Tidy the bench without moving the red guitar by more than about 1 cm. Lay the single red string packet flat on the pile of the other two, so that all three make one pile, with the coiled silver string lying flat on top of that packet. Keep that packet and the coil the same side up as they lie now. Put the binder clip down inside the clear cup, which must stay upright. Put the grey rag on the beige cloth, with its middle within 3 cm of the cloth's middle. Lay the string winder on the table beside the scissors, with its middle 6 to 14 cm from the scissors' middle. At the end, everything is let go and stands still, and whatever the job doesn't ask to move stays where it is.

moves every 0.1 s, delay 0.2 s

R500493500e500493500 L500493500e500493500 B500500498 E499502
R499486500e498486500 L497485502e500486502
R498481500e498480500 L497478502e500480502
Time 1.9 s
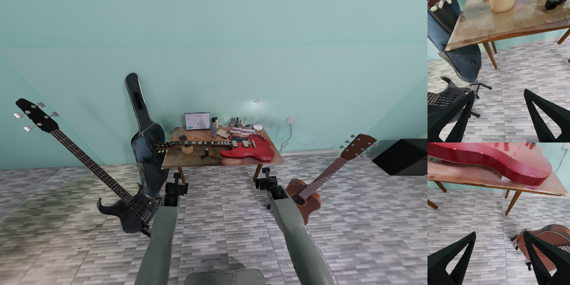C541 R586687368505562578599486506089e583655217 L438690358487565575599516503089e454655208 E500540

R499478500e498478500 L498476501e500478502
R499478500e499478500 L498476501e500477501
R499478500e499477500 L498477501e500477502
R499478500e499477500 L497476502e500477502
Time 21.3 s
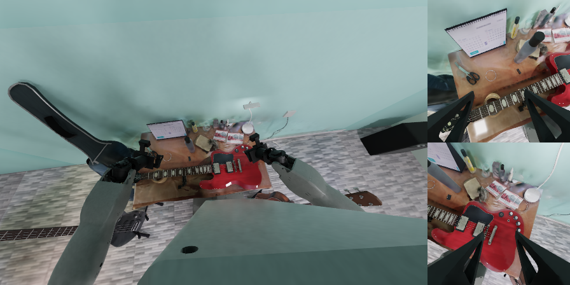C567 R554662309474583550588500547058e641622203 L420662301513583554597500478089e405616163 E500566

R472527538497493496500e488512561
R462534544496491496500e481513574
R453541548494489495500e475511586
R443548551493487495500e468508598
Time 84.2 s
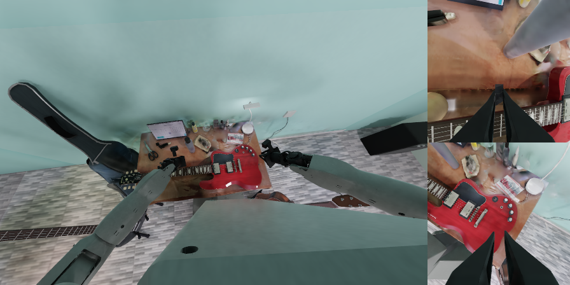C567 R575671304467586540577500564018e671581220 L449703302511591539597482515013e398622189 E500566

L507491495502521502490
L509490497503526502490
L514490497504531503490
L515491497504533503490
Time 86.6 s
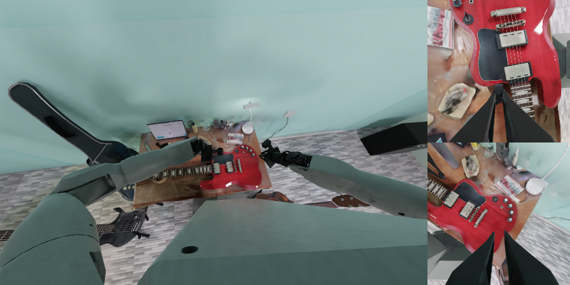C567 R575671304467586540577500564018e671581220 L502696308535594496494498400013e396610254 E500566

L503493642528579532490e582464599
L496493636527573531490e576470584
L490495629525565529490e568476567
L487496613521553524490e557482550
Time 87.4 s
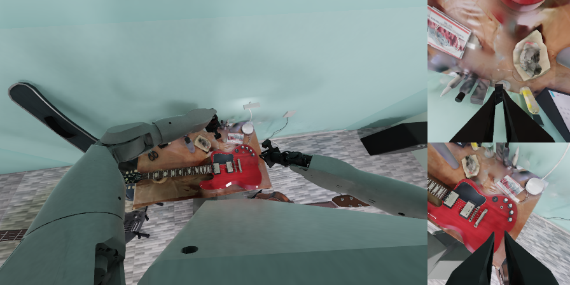C567 R575671304467586540577500564018e671581220 L501697364502599515407508463013e425601288 E500566

L485516527504514504490
L488509527504511504490e515511498
L494504520503508502490e512514495
L499506510502504500490
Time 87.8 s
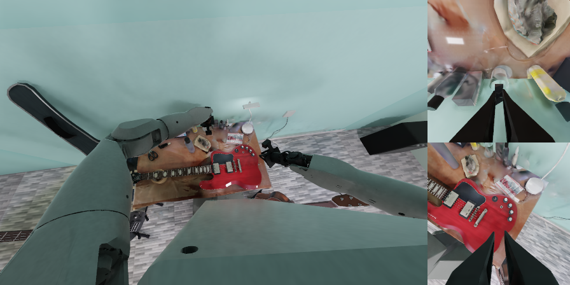C567 R575671304467586540577500564018e671581220 L492706377499598521401501488013e431601291 E500566

L496509499
L497505500
L498503500
L499502500
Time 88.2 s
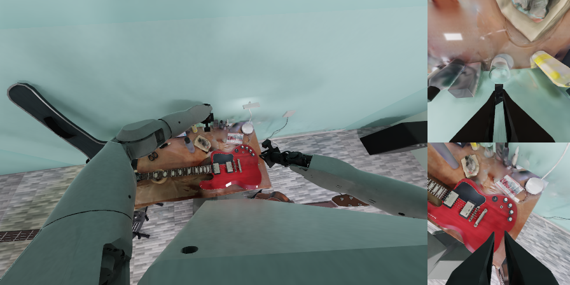C567 R575671304467586540577500564018e671581220 L492705383500597524400502493013e434602291 E500566

hold
L499502500
L499502500
hold
hold
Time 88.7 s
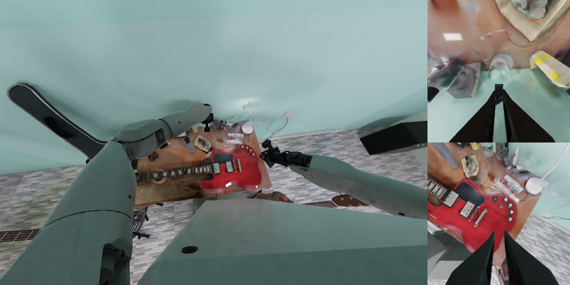C567 R575671304467586540577500564018e671581220 L491705383500597525400502493012e434603291 E500566

hold
L499505500
L500509500
L500513500
L502514500
L503512500e511512495
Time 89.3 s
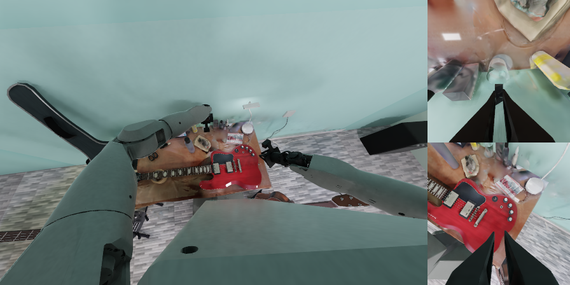C567 R575671304467586540577500564018e671581220 L491707383499597525400501493013e435603291 E500566

L502510500e510512494
L502509497
L501506497
hold
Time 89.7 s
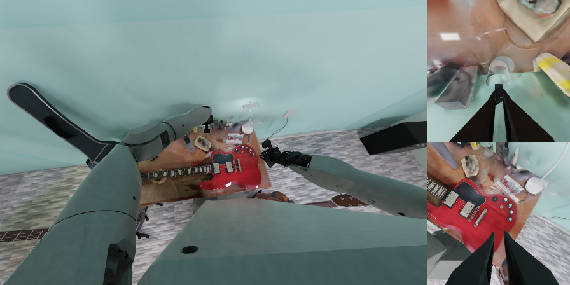C567 R575671304467586540577500564018e671581220 L491711383500597525400501493013e438606290 E500566

hold
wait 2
L501503501
L501506502
L501510501
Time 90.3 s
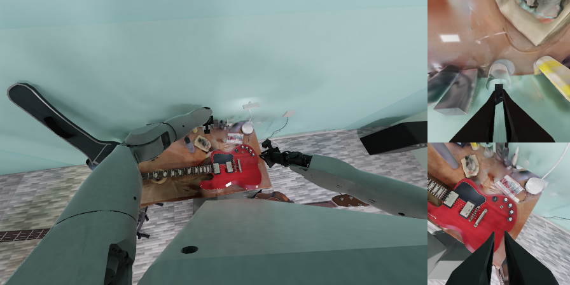C567 R575671304467586540577500564018e671581220 L491712383500597524400501493013e439607289 E500566

L502512500
L501513499
L501514498
L500512498
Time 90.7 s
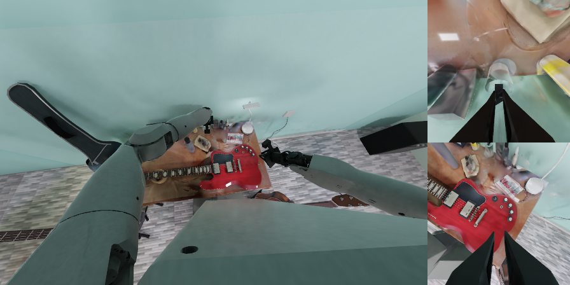C567 R575671304467586540577500564018e671581220 L491714384500597525400502493013e442608289 E500566

L500511499
L501507499
L500503499
hold
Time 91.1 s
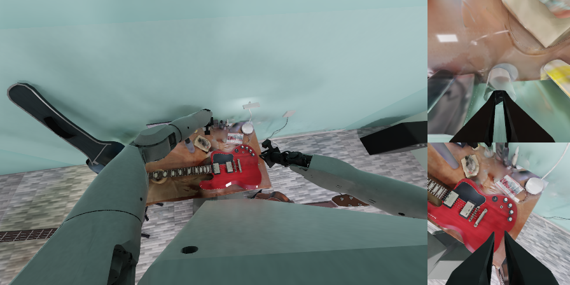C567 R575671304467586540577500564018e671581220 L491718384500597524400501493012e445609289 E500566

Le501504497
Le502505497
L499503498
L499503499
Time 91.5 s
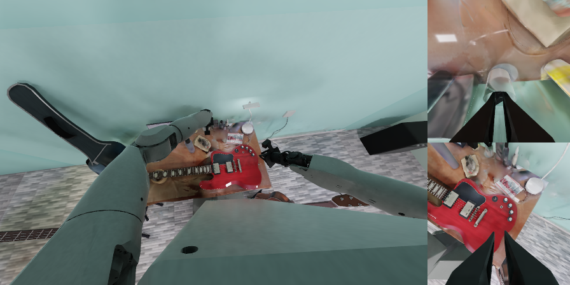C567 R575671304467586540577500564018e671581220 L491718384500597525400501493012e446610289 E500566

hold
hold
hold
hold
hold
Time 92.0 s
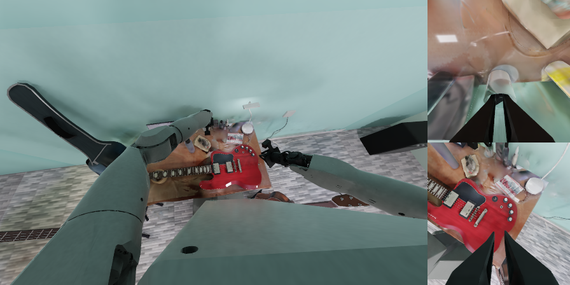C567 R575671304467586540577500564018e671581220 L492719383500597525400501493012e446610288 E500566

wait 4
L500501500500500500514
L500501500500500500508
L500501500500500500507
hold
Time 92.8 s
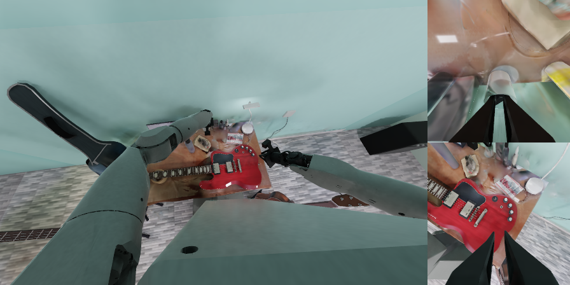C567 R575671304467586540577500564018e671581220 L492719383500597524400501493017e446610288 E500566

hold
hold
L500498500
L500496499
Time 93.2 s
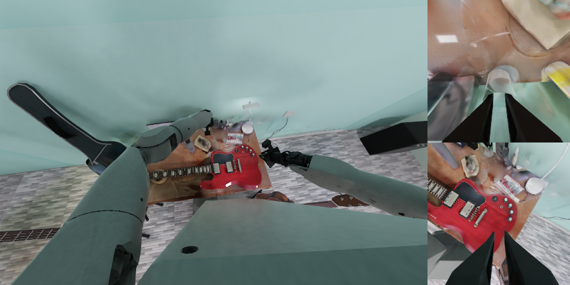C567 R575671304467586540577500564018e671581220 L492719383500597524400502493021e446610288 E500566

L500493499
L499492499
L497490500
L498489499
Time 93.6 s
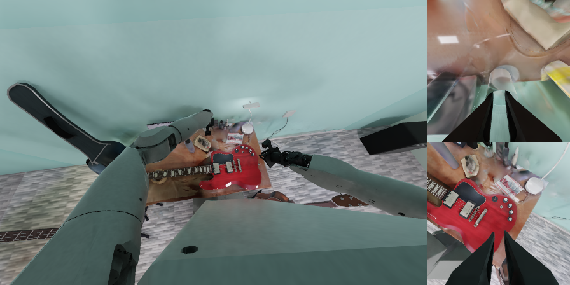C567 R575671304467586540577500564018e671581220 L492717382499597524400501494021e444610288 E500566

L499483497
L499476496
L498469495500499499500
L495465495501497499500
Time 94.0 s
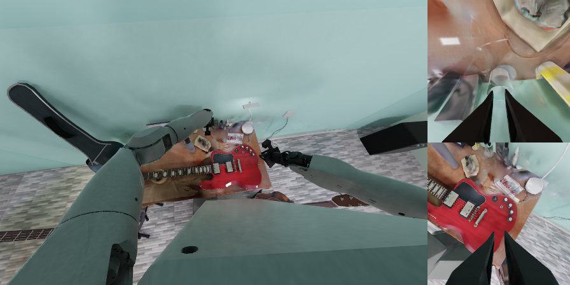C567 R575671304467586540577500564018e671581220 L492713380499597523400501494021e439609287 E500566

L494456490501493498500
L493449484501489498500
L488444478501487496500
L482444474501486496500
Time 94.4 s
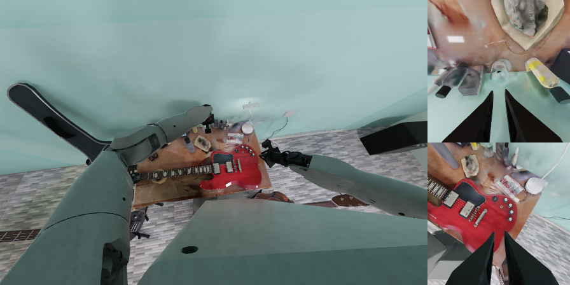C567 R575671304467586540577500564018e671581220 L492697376499597524401502487021e427606285 E500566

L467454471497482494500
L471478480497487496500
L465486476495485495500
L475493481496489497500
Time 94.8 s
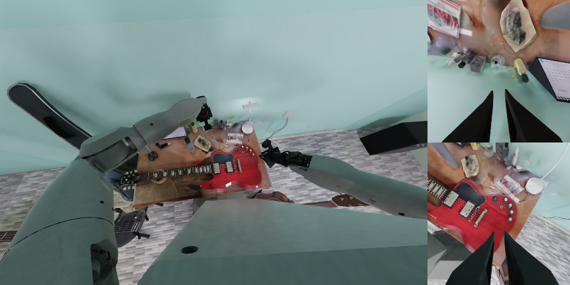C567 R575671304467586540577500564018e671581220 L486674369501597524406509467021e411601279 E500566

L472487473494487493500
L456483473494482493500
L453479470493480492500
L450484474494482495500
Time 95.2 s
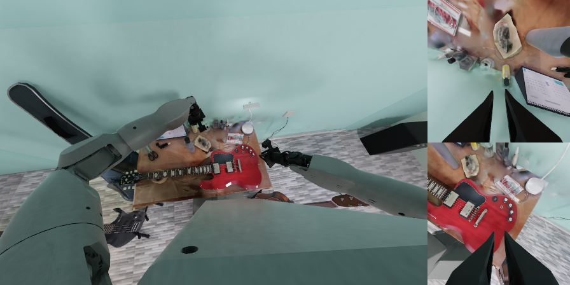C567 R575671304467586540577500564018e671581220 L476670359505598518414513450021e400599271 E500566

L462489478495486496500
L473493480495489497500
L485496486497493498500
L491498491498496498500
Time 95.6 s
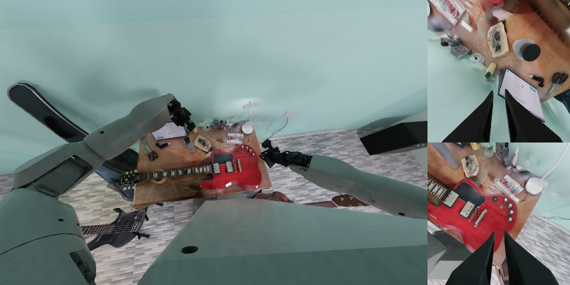C567 R575671304467586540577500564018e671581220 L459661351509599513430516431021e387594260 E500566

L496499496
L499500498
hold
hold
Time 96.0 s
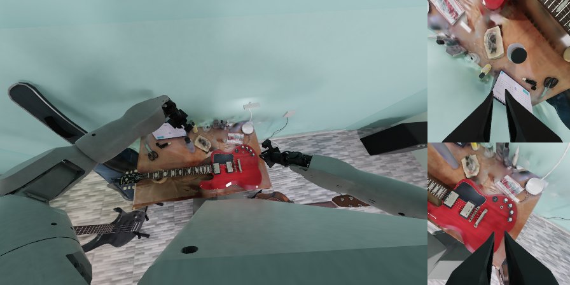C567 R575671304467586540577500564018e671581220 L457661348511599511433515427021e384593257 E500566

hold
hold
hold
hold
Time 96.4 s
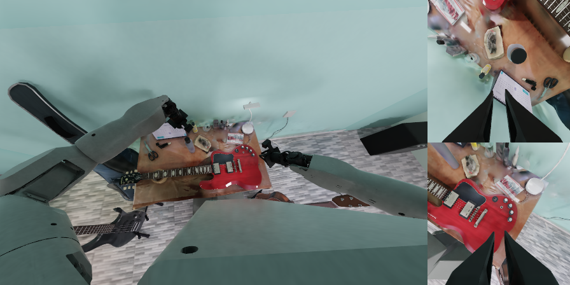C567 R575671304467586540577500564018e671581220 L457661348511599511433515427020e384593257 E500566

hold
hold
hold
hold
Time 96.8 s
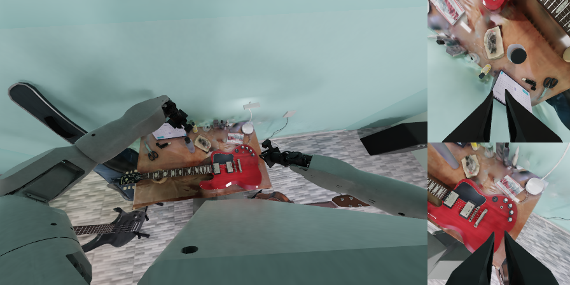C567 R575671304467586540577500564018e671581220 L457661348511599511433515427020e384592257 E500566

hold
hold
hold
hold
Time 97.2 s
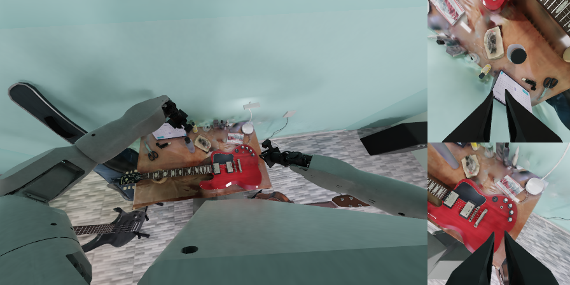C567 R575671304467586540577500564018e671581220 L457661348511599511433515427020e384592257 E500566

done
